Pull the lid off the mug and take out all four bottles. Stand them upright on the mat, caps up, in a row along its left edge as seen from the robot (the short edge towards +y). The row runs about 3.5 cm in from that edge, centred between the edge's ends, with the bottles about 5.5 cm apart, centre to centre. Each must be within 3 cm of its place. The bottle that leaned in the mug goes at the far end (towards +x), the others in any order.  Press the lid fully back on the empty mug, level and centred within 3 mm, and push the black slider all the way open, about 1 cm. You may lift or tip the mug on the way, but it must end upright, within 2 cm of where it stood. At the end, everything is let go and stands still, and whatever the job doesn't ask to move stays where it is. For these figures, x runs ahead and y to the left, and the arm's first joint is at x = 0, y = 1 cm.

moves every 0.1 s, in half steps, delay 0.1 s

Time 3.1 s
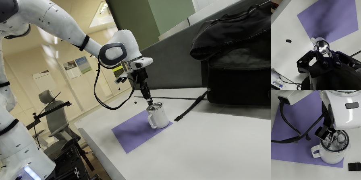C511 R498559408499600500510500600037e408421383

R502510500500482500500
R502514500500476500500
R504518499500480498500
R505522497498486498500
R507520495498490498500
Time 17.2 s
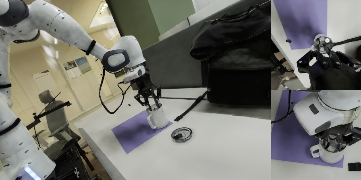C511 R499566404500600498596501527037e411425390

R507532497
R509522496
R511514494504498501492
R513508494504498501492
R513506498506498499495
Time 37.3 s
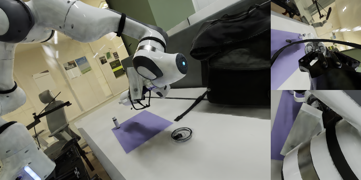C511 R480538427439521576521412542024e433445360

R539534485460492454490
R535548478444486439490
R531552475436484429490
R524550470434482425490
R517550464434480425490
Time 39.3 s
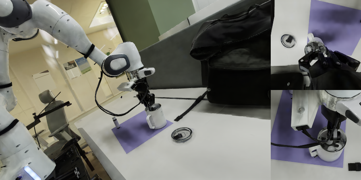C511 R493570414496600500449498586024e413426386

R513510496499496492490
R513510496499496492490
R509510496499498494490
R505508495
R501508496
R501506496
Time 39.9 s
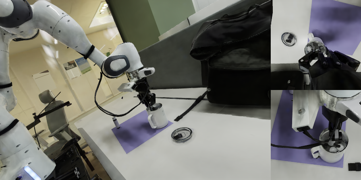C511 R495571415499600500448500585024e414426386

R499506496
R499506496
R499506496
R498504498500500502514
R498502500500500502512
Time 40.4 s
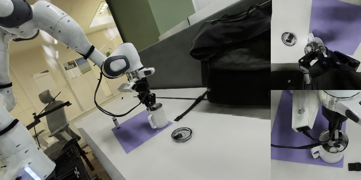C511 R495571414500600500448500585024e414426386

R498484500500500502512
R500466502500500500505
R501436506
R501414508
R497418506502470502500
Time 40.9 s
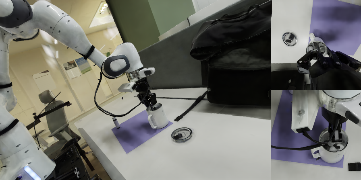C511 R496570414501600499448501585036e413426386

R494430501499442504500
R492452497499408504500
R493466495501388506500
R491476492501378506500
R493480495501374506500
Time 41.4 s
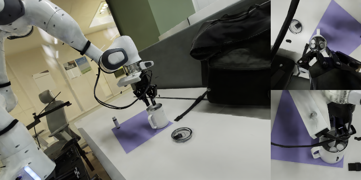C511 R498563413502600499416502554036e411423383

R495482495501370506500
R494486497501368506500
R496490497501370506500
R499494496499374506500
R498494500501412504500
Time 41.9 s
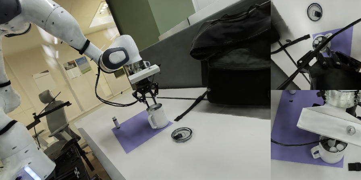C511 R498563411502600499403501475036e412423378

R497490504501448504500
R499486508501474504500
R498484510501486504500
R498484510501492504500
R498484510501494504500
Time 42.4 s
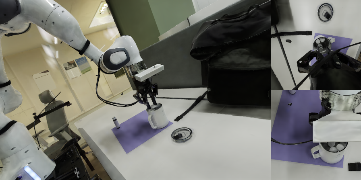C511 R498564411501600499414501449036e414424376

R501484506
R502486502
R502490500
R500494500
R498496502
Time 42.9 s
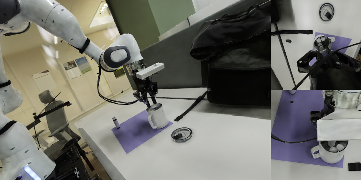C511 R498562411499600500415499447036e414424375

R496498501
R496498501
R496498501
hold
hold
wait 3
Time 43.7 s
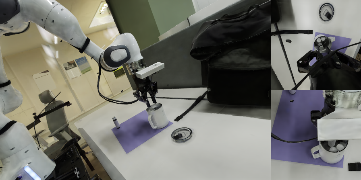C511 R498562412499600500415499447036e413423375

hold
hold
hold
hold
hold
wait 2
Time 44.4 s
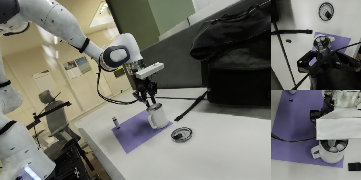C511 R498562412499600500415499447036e413423375

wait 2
R500510498500506498500
R496516499500512498500
R496526499500512498500
R500532500500510498500
R504536501500506498500
R510542502
R512544502
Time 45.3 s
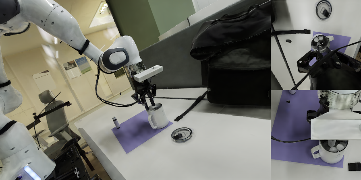C511 R495564411498600500413498450036e413424376

R512550502
R509550506
R504542509
R504532513498502498493
R503522515498502498493
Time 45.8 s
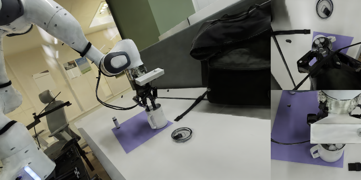C511 R495568411499600500413499451035e415425376

R508518512498502498495
R511516506
R512514500
R512514500
R512514500
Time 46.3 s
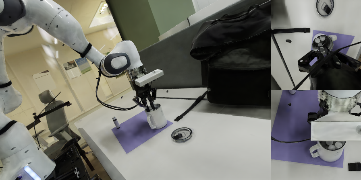C511 R495569413498600500413499451028e416426377

R512514500
R512512502
R510508502
R510502502
R508498501
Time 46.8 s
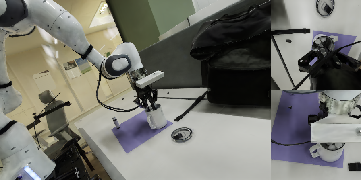C511 R495571413499600500412499452028e417427377

R506496501
hold
hold
hold
hold
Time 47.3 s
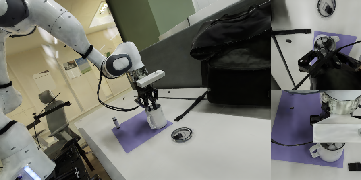C511 R497571413500600500412500452028e417427377

hold
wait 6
R498500500500500500471
R500500500500500500471
R500500500500500500475
R500500500500500500479
